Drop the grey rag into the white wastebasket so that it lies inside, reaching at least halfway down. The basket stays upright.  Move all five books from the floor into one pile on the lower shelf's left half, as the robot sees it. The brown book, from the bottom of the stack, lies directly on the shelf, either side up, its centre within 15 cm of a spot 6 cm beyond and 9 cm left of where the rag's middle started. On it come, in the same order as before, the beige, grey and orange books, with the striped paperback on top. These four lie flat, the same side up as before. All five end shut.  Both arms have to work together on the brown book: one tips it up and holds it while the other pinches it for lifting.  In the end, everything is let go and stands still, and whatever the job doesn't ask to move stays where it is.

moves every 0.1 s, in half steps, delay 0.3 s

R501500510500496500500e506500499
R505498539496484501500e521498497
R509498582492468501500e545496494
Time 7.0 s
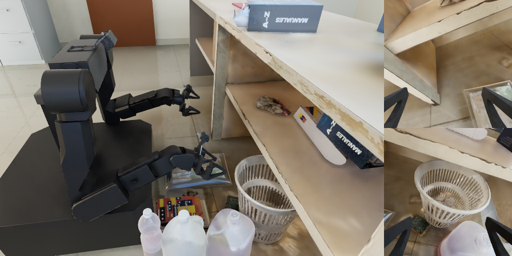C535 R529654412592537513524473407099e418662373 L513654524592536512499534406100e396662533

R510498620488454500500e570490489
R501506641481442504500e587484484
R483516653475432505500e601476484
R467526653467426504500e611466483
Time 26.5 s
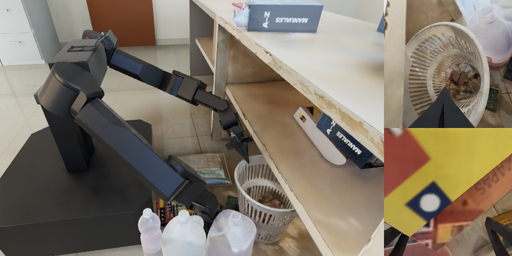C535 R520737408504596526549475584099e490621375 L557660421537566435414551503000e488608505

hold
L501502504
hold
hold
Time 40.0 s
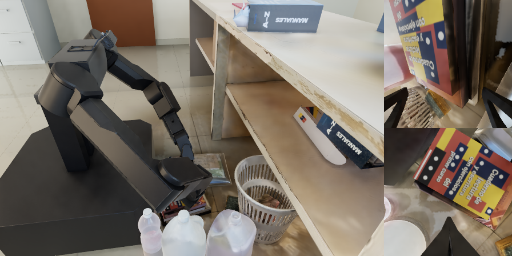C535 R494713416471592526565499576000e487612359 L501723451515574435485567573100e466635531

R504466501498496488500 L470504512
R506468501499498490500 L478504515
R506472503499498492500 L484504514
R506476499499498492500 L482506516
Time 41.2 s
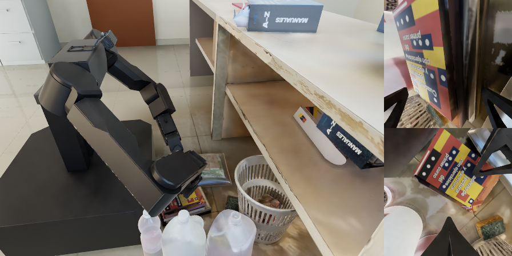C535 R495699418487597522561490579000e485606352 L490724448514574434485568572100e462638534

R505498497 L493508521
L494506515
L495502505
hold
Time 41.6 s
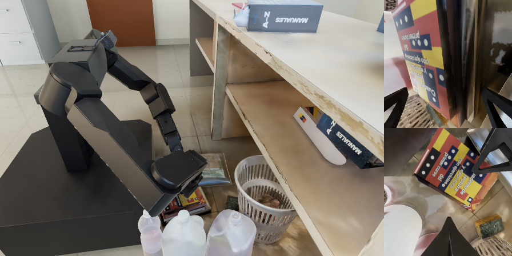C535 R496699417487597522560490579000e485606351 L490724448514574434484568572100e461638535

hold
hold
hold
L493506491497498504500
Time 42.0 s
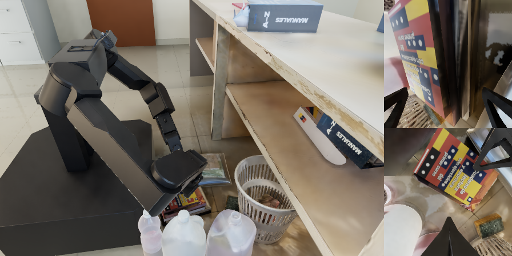C535 R496698417488597522560490579000e485605351 L489724450514574435484567573100e461638536

L488510482497496508500
L485514474497496510500
L492510469497496508500
L503504460
L506502454
L505500464
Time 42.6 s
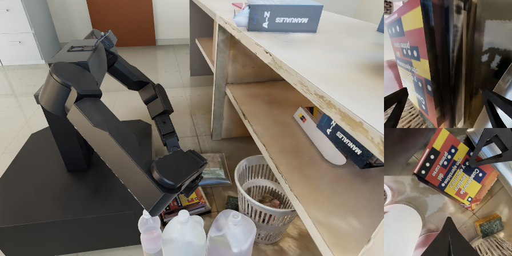C535 R496698417488597522560490579000e485605351 L486727450512575435479566572100e459640535

L503498476
R507512493498492502500 L506496473
R512524486494484503500 L509496465
R517536480489482505500 L512494459
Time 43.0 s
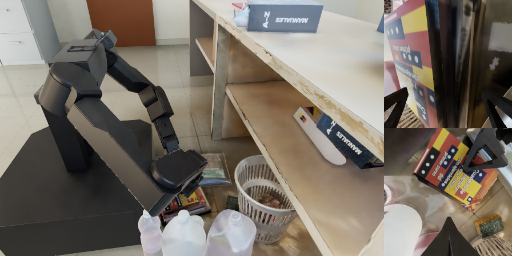C535 R496698417488597522560490579000e485605352 L486729447512575435478566572100e460641531

R516542486489480507500 L511494461
R515540492489480507500 L513494463
R517538490489480505500 L515494462
R518540486489480505500 L516492454
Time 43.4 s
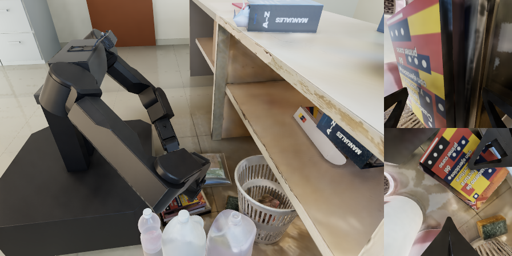C535 R498701413484597518554493584000e487604353 L487729443512574434478567572100e460642529

R518540486489480507500 L518488444
R513528494494486503500 L517484436
R500500500500500500500 L500500500500500500500
R500500500500500500500 L500500500
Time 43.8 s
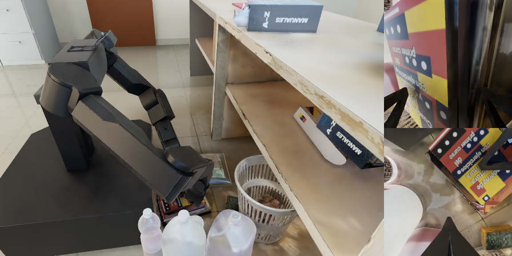C535 R502708410477597509541501591000e492604361 L488730441511576436477565573100e461642525

L497502508
R504504503 L501502504
R501504504
R501504504
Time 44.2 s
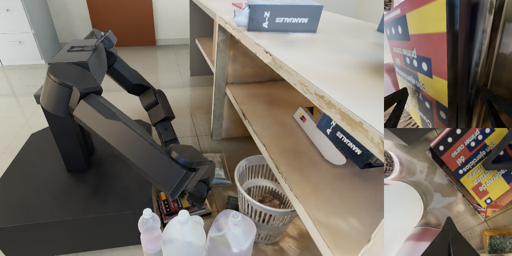C535 R503709409476597507538502592000e494604364 L488730439511576436477565573100e461642524

R499504504
R501504504 L499496508
L498490512496502499500
L498486516
L499488520498502500500
R497502504 L503488510
R499500504 L505492505
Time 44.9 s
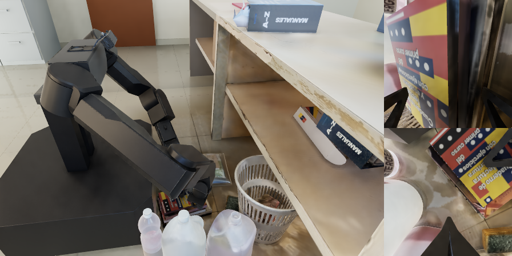C535 R503709408476597507538502592000e494603364 L488729440511575435478566572100e461642526

L506494503
L506496503
L506496503
L507498505
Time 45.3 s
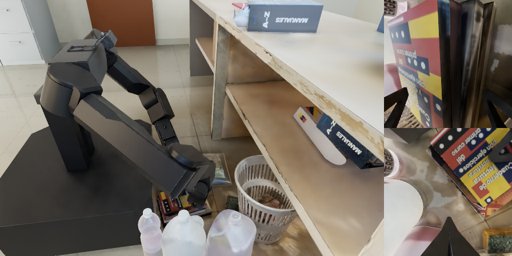C535 R503709409476597507538503592000e494604364 L486728442510575434478566572100e461642528

L507498505
L506498503
L504498501
hold
hold
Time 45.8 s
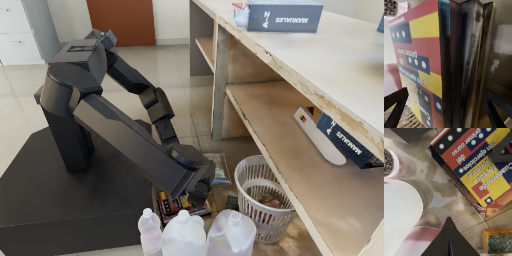C535 R503709409476597507538503593000e494604365 L487728442510574434478566572100e461642528

L503500492
L504500484
L507500477
L508496471
L509492463
L507490461
L507492463
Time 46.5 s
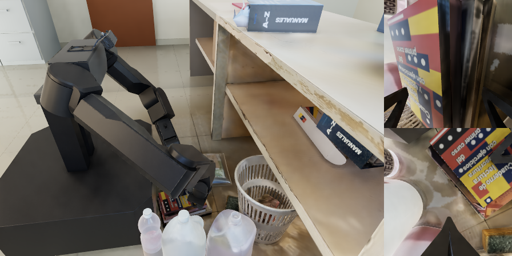C535 R503709409476597507538503593000e494603365 L487728442510575434478566572100e461641528

L509494465
L509494463
L508490459
L506488458
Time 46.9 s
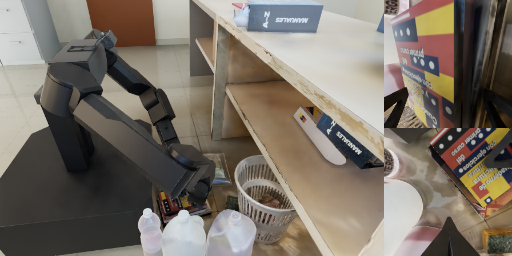C535 R503709409476597507538503593000e494603365 L488728439510575435478566572100e462642525

L506486452494502499500
L507484446494502499500
L505482446492502499500
L505482452492502499500
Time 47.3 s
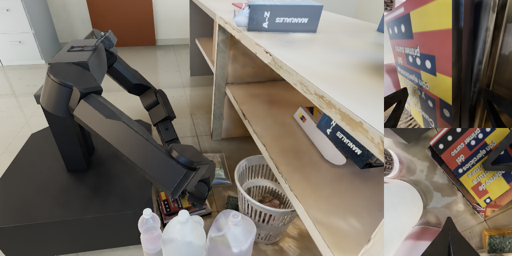C535 R503709409476597507538503593000e494603365 L489729439509576436477564573100e462642523

L502482456492502499500
L502482458494500499500
L502480458492502499500
L500482458492502499500
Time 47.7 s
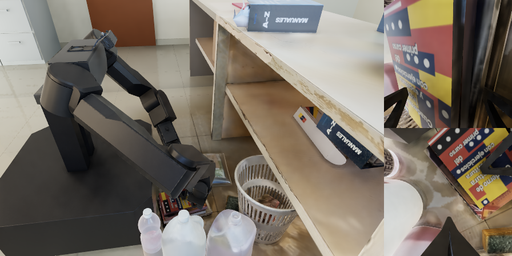C535 R503709409476597507538503593000e494603365 L490730438509577437477564574100e463642521

L501484464494502499500
L497488475
L499494492
hold
hold
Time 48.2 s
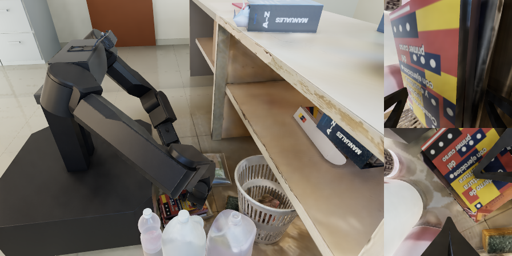C535 R503709409476597507538503593000e494603365 L490728433509575435478566572100e463642519

hold
R500508500500500502500 L503500494
R500516498497498506500 L506500485
R505524495495500505500 L507500477
R505526493493500505500 L510500471
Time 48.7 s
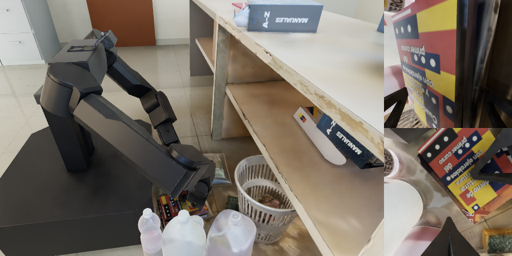C535 R503709409476597507538502593000e494604365 L490728432509575434478566572100e464642518

R504526488493500505500 L508500469
R503526490495500505500 L510500471
R503526490495502505500 L510500473
R500530488493502507500 L510502473
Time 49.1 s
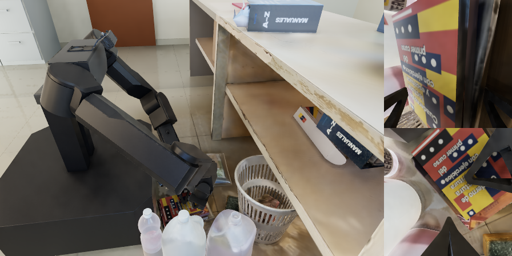C535 R504712410472596505536505593000e496605369 L491728429509575434478566572100e464642516

R496532487493500507500 L505498491488504498500
R493532489493500507500 L499496508476508499500
R495530489495500507500 L494506531474508500500
R497532490495500505500 L492524555480504501500
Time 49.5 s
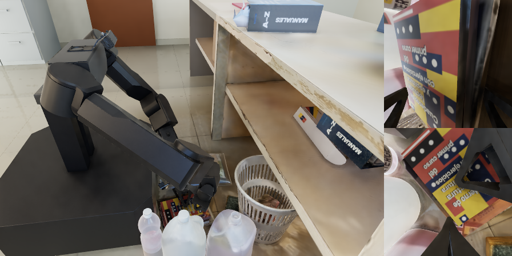C535 R506715409469595503535509593000e497607374 L492727424509573432478568570101e465642512

R494532487495502503500 L492542576485502504500
R491530489 L487546577485504504500
R490528486 L493548564
R491528489e488528500 L493550552509494505500
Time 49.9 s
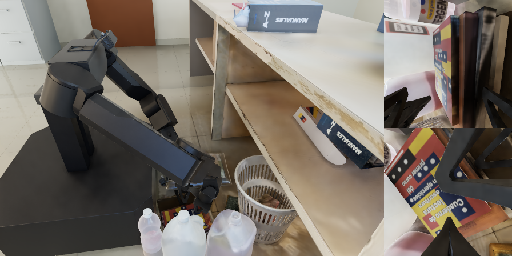C535 R506719409466594501533512594000e498609379 L492718420503552414486585551101e463643513

R492524487e488526498 L491538539509496505500
R491522493502506502500 L489534535509496505500
R499516492 L489534535510496503500
R502514488 L489532535508498503500
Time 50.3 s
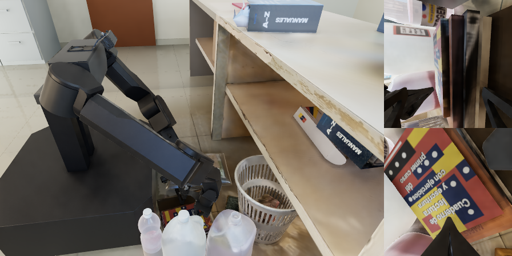C535 R506723407466594498532513594000e497612381 L492720424501545411488589544101e461645514

R498516488 L488528529506498503500
R496516487 L493520519
R495514489 L495510507
R493512491 L497504504
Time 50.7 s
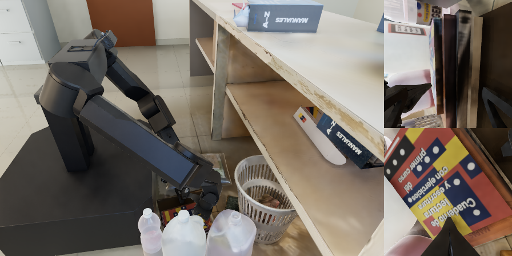C535 R507725406466594500533513593000e496614380 L492723427502547412486588546101e460646515

R491512493 L500504502
R491512493
R491512493
R491512493
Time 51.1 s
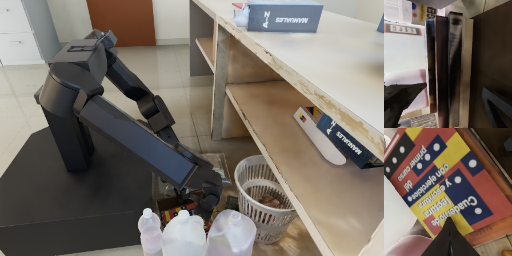C535 R507725405465594500534512593000e496614380 L491724429502548412485587547101e460646515

R491510493
R491510493
R491510493
R491510495
R491510493
R489510492
R491510493
R489510494 Le524482489
R491510493 Le544466476
R491510495 L503500505507510495500e557452465
R489510492 L524486499503502494500e554454463
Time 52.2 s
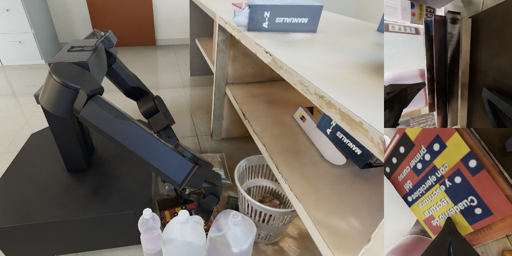C535 R507725405465594500534512593000e496614380 L491725429503547412483587546101e461645515

R489510492 L512488487
R489510492 L503492490
R489510492 L510494501
R489510492 L509496505
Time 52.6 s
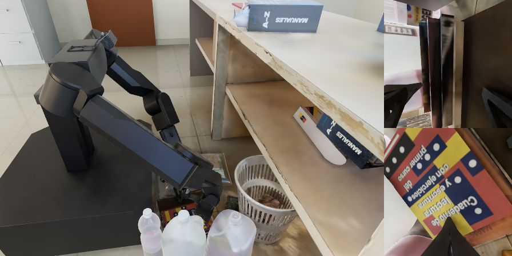C535 R507725405465594500534512593000e496614380 L490726430501550413485586549101e467640511

R489510492 L509498505
R491510493 L510496501
R489510492 L504498499
R491510493
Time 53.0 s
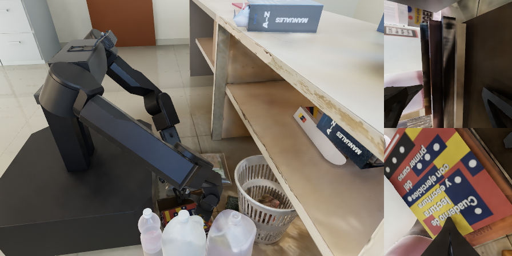C535 R507725405465594500534512593000e496614380 L490726430501549413485586549101e468640510

R491510493
R491510493
R491510495
R491510495
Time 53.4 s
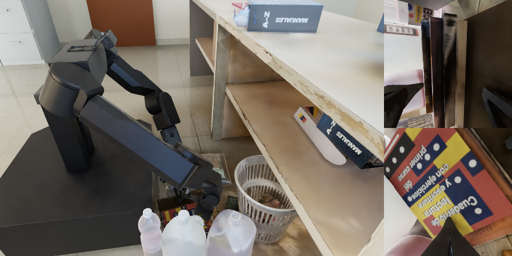C535 R507725405465594500534512593000e496614380 L490725430502549413485586549101e469639509

R491510493
R488508500 L500500500496500499500
R485508506 L500500502492498497500
R484506514 L499506504494496497500
R481504522 L491510505494496497500
R478502525 L486512502492496499500e471528508
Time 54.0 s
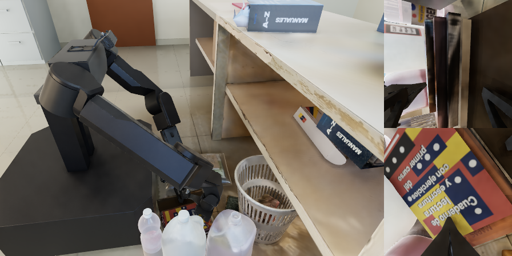C535 R507725405465594500534513593000e496614381 L491724429502547412486587546101e468639509

R478500531 L484512502492496501500e471530508
R478502531505500505500 L493510505490490501500
R478502531505498505500 L492514511494494499500
R482488530505498505500 L494514501
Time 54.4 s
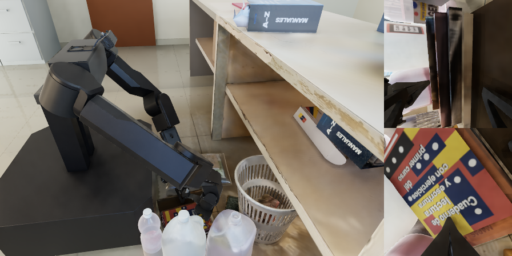C535 R507725405467594497535515592000e496614381 L492724429505543410489590542101e467641509

R486474528507498505500 L491512489
R490468517509498505500 L493508477
R498468500508500503500 L493508475
R510472483 L492510487
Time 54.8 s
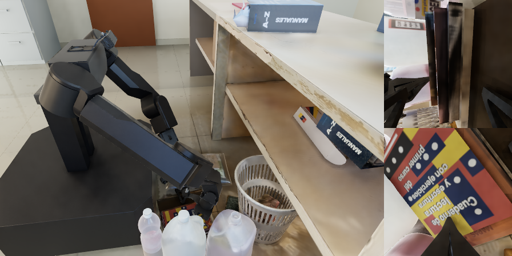C535 R507725406467594496535516592000e496614381 L493724430509540409489591539101e464643508

R511480481 L493510491
R503486492 L495510491
R500488500 L494510485
R502488498 L490508483
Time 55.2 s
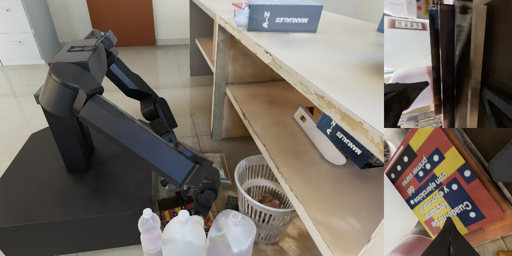C535 R505722407465594498533514593000e496612380 L494724425508539408489592539101e464644504

R502488498 L490508485
R502488498 L492506483
R503490496 L492504485
R503494496 L489504488
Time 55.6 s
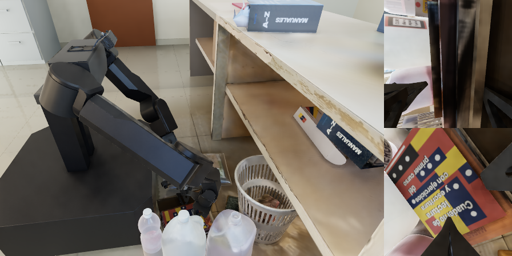C535 R505722407465594498533514593000e496612379 L495725423508540409489591539101e464644501

L489502492
L487502492
L487502492
R502498502 L487502492
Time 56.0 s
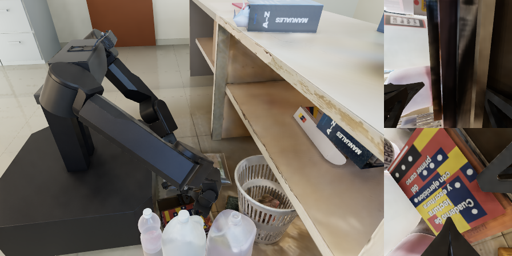C535 R505721406465594499533514593000e496611378 L495725422508541409489591540101e464644499

L489502492
L493502495
hold
hold
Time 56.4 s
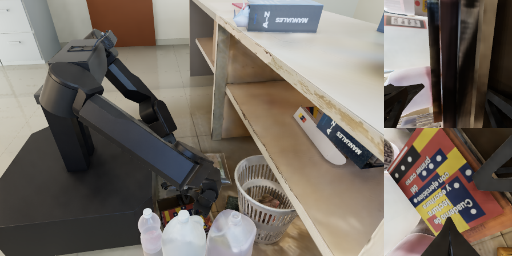C535 R506720406465594499533513593000e496611378 L494725422509540409488591539101e463644499

hold
L500502498508500501500
L501504494516500504500
L499498492518504504500
L504498501520504503500
L507500509512504502490
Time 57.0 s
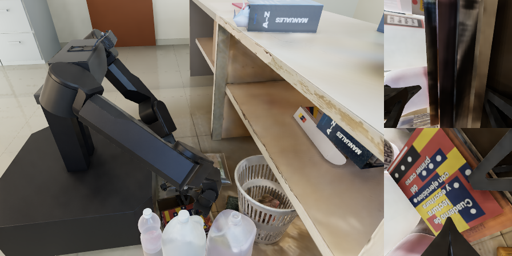C535 R506720406465594499534513593000e496611378 L494727420510543410485590541100e463644499

L504502513504504499490
L505508519504502499484
L507510519502500498490
L509510521502500498484
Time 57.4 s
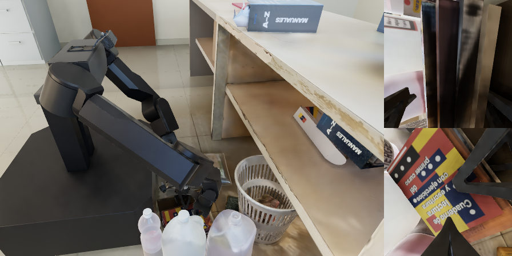C535 R506720406465594499534513593000e496611378 L493728419507552415483585550093e466642499

L508510517502498498489
L506506513502498498460
L507504511502500498463
L505504511502500498460
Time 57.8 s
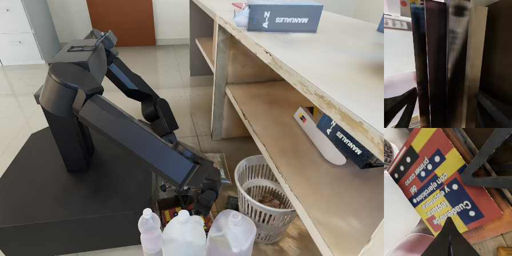C535 R506720406465594500534513593000e496611378 L493729420506552415483585550073e466642499

L506504513502500498460
L504500513498500498460
L506496513495500495490
L504494513492498497490
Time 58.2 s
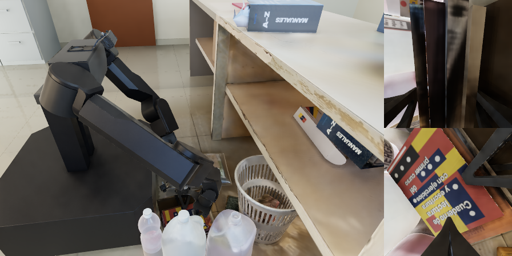C535 R506720406465594500534513593000e496611378 L493729420506552415483585550072e466642499

L508494515494498497490
L507492511492498497490
L509488511492498497490e491508519
L509490511492498497490e491508519
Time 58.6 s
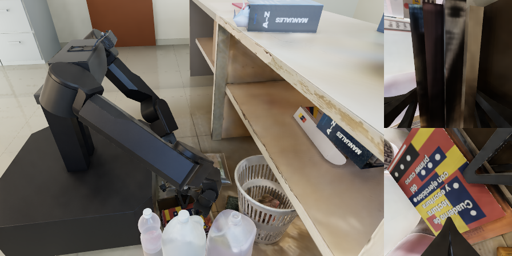C535 R506720406465594500534513593000e496611378 L493728420506548413486587547069e465643499

L509486509490496499490
L509488511490496497460
L509486511490498497460
L509490509494498499460
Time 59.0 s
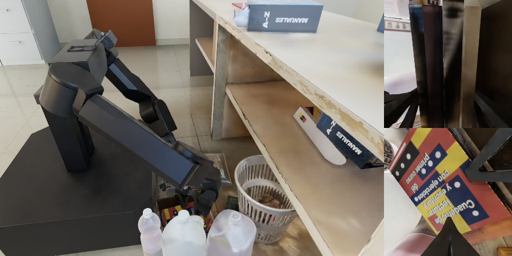C535 R506720406465594500534513593000e496611378 L493726420507544410488589543066e463644500

L509492509
L509494509
L509494507
L509494507
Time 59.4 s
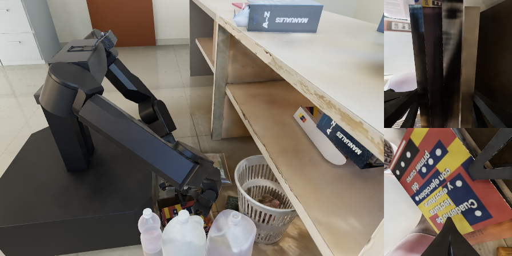C535 R506720406465594500534513593000e496611378 L493725420507540409489591539064e463645501

L509494509
L509494507
L505496507
L501498504
hold
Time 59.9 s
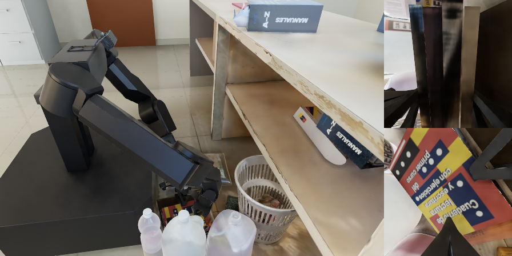C535 R506720406465594500534513593000e496611378 L493725421508540409488591539064e463645501

hold
hold
hold
R502506500 L499500506
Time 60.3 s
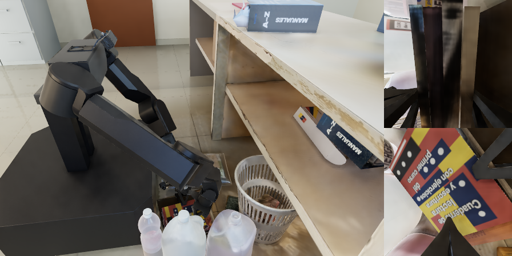C535 R506720406465594500534513593000e496611378 L493725421508539408488592538064e462645502

R502512498 L499500510
R501518496 L498500514
R503520492 L498500516
R499522492 L498500516
R495526495 L498500518
R494526499 L500500512
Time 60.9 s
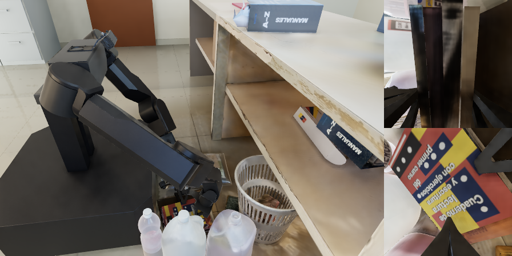C535 R506720407465594501534512593000e496611378 L492724422508539408487592538063e462645503

R494524503 L503500508
R494524501 L505500505
R494524499 L505502505
R494520499 L505502505
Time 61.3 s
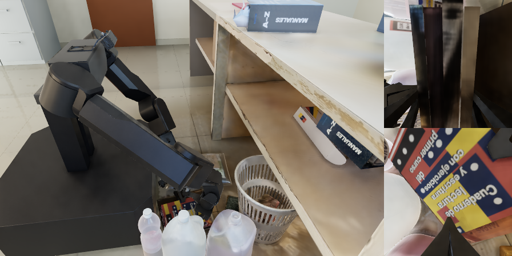C535 R507723406465594502535512593000e496613378 L491724425509538408487592537063e462645506

R494516501 L505504505504504499490
R492514503 L506504503504504499515
R491514505 L506506503504502501515
R489514505 L504506499504502501526
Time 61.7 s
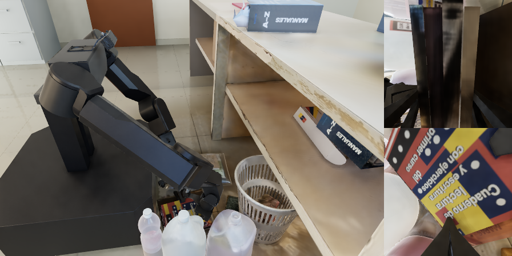C535 R507724406465594502536511593000e496614379 L491724425509538408487592537063e462645506

R489514505 L505502495502502500514
R489514505 L507502493502500498517
R489514507 L505504491502500498512
R489512507 L504504482502502500508
